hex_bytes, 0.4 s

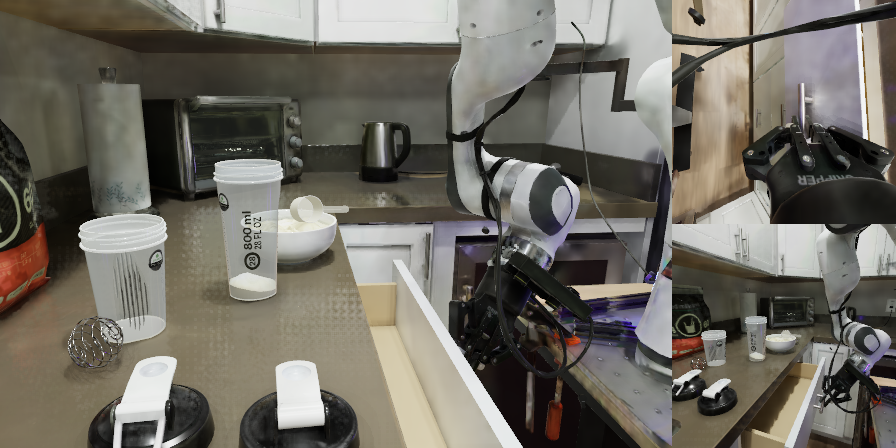R 190 394 640, -53 73 -44, -79 -61 -5, 18. Camera 270, 0 25 97, 100 0 0

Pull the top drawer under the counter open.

8227877AE810801800CC6
